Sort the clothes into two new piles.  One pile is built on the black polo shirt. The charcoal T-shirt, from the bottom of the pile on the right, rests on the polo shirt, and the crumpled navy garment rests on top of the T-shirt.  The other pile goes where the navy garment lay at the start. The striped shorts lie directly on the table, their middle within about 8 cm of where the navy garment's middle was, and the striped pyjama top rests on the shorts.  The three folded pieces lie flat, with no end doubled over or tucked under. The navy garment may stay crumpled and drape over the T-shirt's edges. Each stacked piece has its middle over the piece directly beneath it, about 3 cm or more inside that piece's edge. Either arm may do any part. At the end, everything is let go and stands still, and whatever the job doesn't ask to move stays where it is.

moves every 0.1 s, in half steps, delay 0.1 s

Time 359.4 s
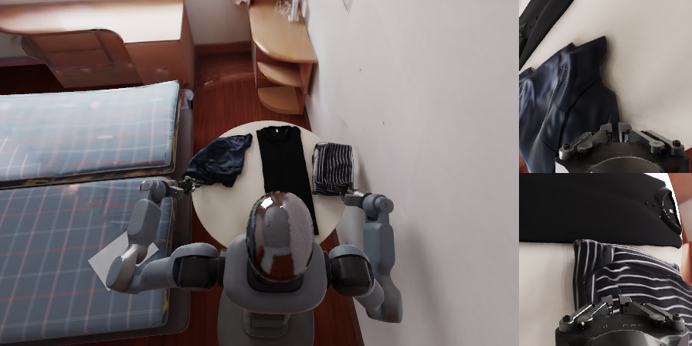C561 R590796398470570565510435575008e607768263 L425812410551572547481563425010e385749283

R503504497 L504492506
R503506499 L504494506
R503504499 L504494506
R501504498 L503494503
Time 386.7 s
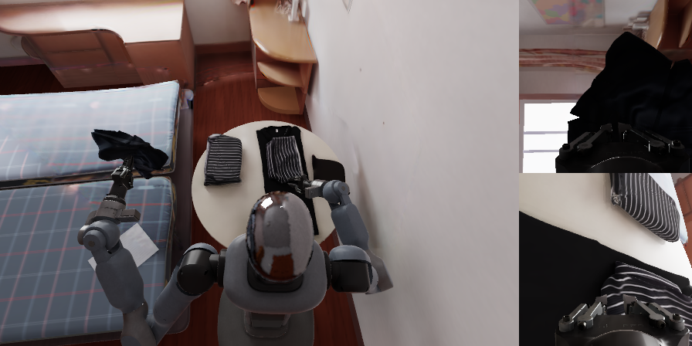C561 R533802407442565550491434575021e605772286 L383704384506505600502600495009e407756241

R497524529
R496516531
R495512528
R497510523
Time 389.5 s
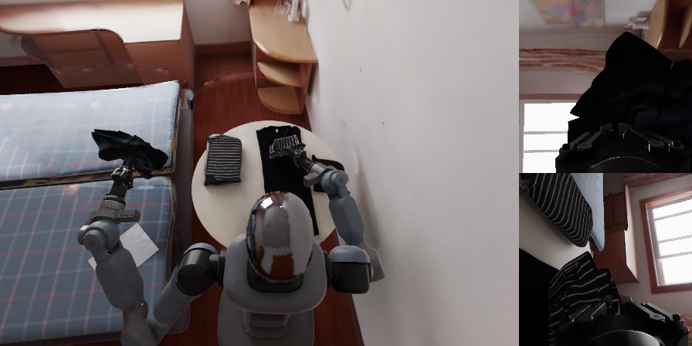C561 R529763433441528576496405532010e600773295 L383704384506505600502600495009e407756241

R481398542525500503491
R480396544526500504491
R482400545525500503491
R481400542525500503491
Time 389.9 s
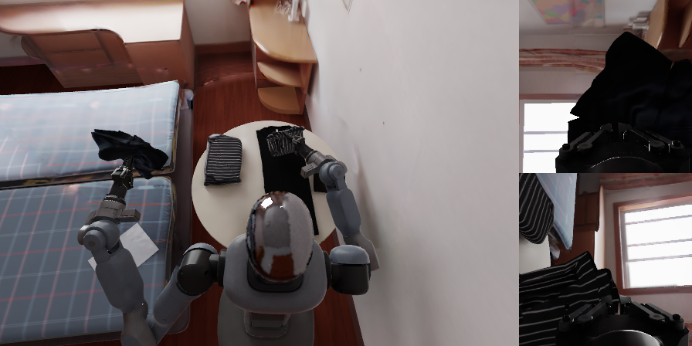C561 R526743441441514579498401515010e597773304 L383704384506505600502600495009e407756241

R483398543525500503491
R488440525514500501491
R496478509
hold
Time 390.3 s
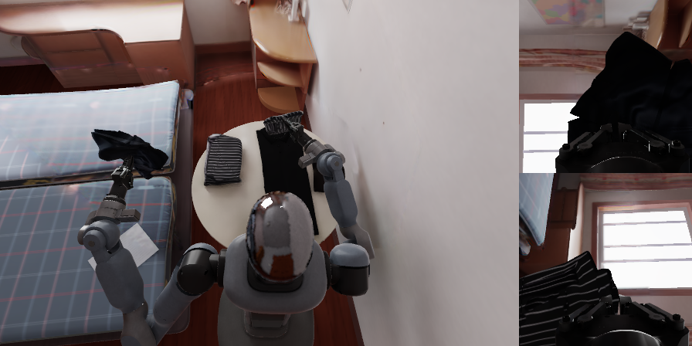C561 R523728448441503580499400503010e594771313 L383704384506505600502600495009e407756241

R500494500
R500494500
R500494500
R500496500
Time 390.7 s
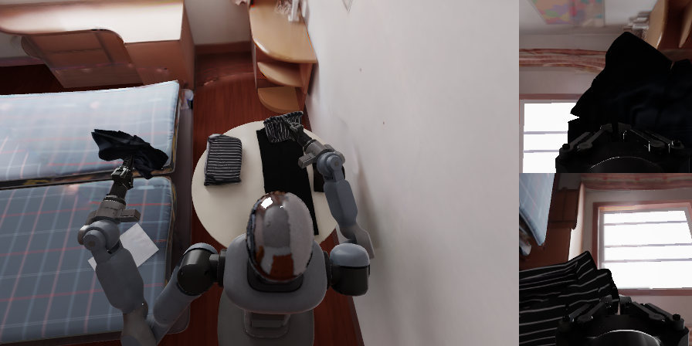C561 R523728448441503580499400503010e594771313 L383704384506505600502600495009e407756241

hold
hold
R490498504499498502491e497498507
R460500514500494506491e491494522
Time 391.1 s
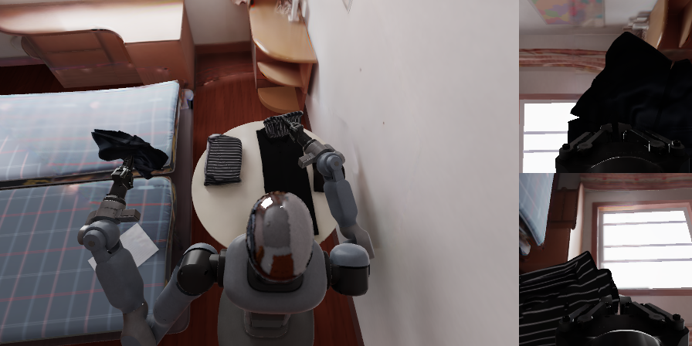C561 R523728448440503580500400503010e593771314 L383704384506505600502600495009e407756241

R417506529497488512491e478490543
R380514541494484515491e468482565
R354516547494484515491e460472579
R334522548496484511491e454460589
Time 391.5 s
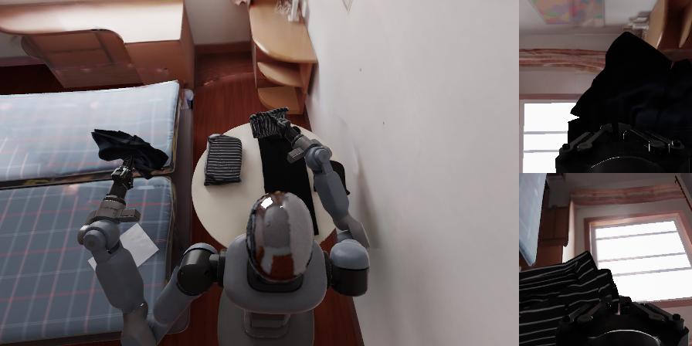C561 R504728454434497575509400504010e588768323 L383704384506505600502600495009e407756241

R323528545497482507491e447450595
R329534546497486501491e444438596
R347538549500492496491e444428592
R369536547506496490491e445424584
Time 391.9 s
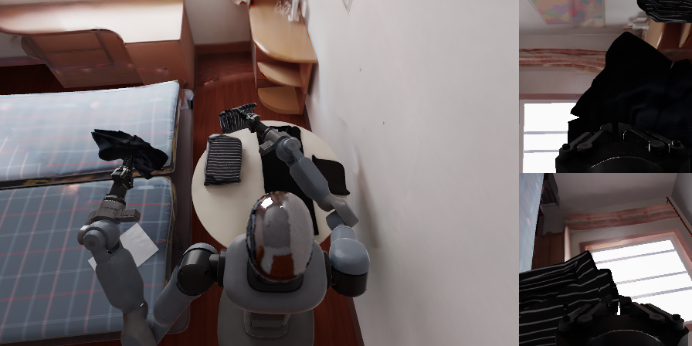C561 R469731462426494567514401506010e578758342 L383704384506505600502600495009e407756241

R399530548510498487491e450422572
R429524549510502485491e454426561
R455514549512506486491e462434547
R475508542512506487491e471448534
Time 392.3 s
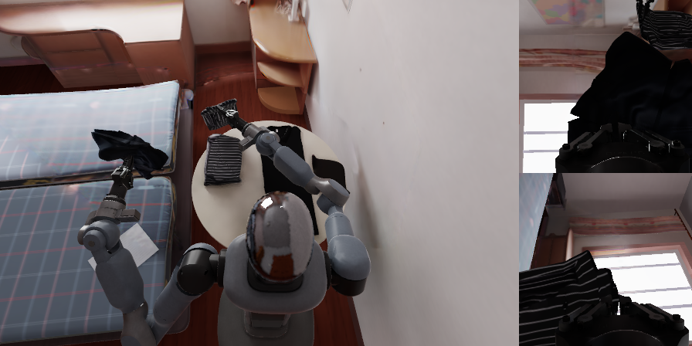C561 R448734470425495565506400499010e568744355 L383704384506505600502600495009e407756241

R491504529507504492491e484468519
R502504516e495488507
R504506506
R503504503
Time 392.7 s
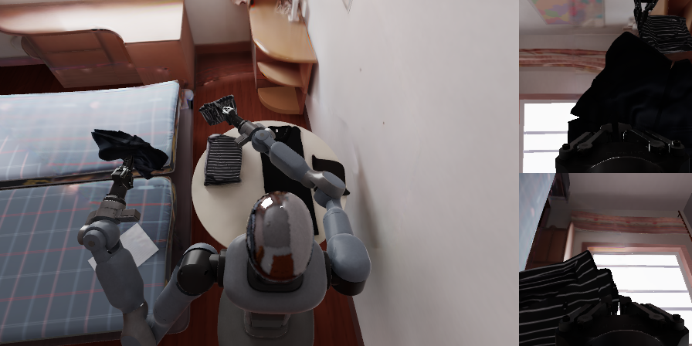C561 R446734474426495567502400494010e565737359 L383704384506505600502600495009e407756241

R501504503
R502504501
hold
hold
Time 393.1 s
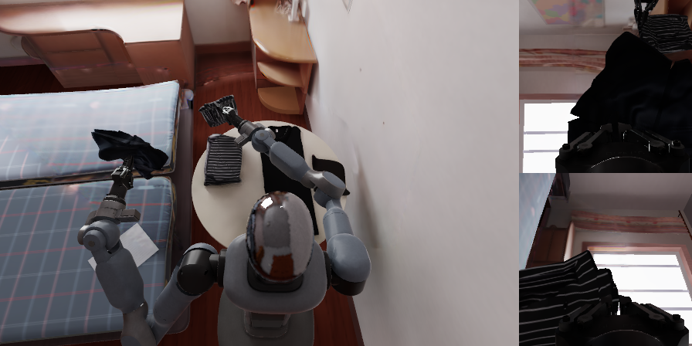C561 R446735475426495567502400494010e565738359 L383704384506505600502600495009e407756241

hold
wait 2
R501516475496504499491
R501530449494508498491
R494538429493506497491
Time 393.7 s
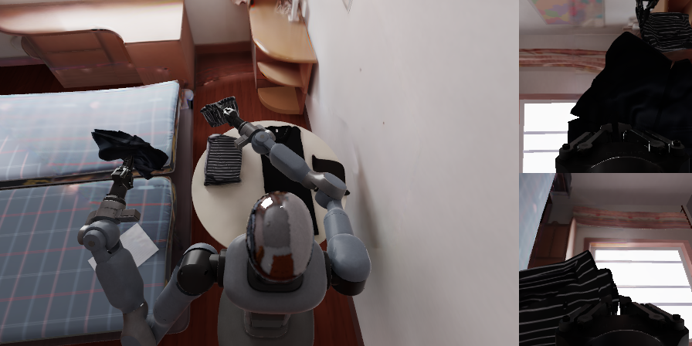C561 R447737473428497569501400496010e567739358 L383704384506505600502600495009e407756241

R491534425494506500491
R494532429494508500491e528518483
R494538429492508499491e525514486
R493536431493506497491
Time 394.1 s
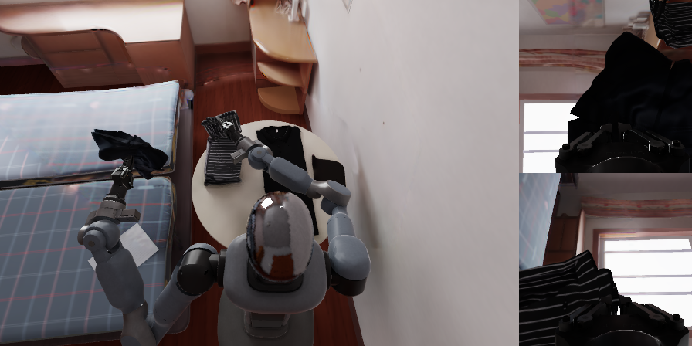C561 R447745460433501574499400501010e572746354 L383704384506505600502600495009e407756241

R494540433492506499491
R496544436492506499491
R497548438490506498491
R496548440487506499491
